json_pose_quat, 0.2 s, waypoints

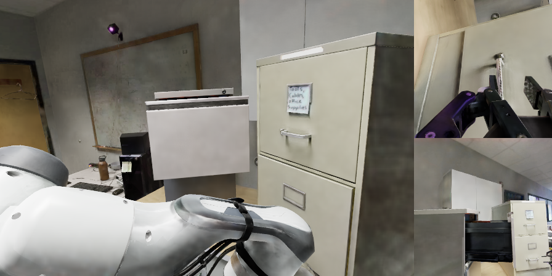R 406 -426 246, 91 34 -22, 29 -18 94, 35. Camera -173 -577 675, 81 55 -21, 55 -83 -6
{"arm": {"position": [0.406, -0.426, 0.246], "rotation": [0.280, 0.529, 0.575, 0.558], "gripper": 0.035}}

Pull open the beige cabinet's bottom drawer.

{"arm": {"position": [0.443, -0.422, 0.230], "rotation": [0.280, 0.526, 0.576, 0.559]}}
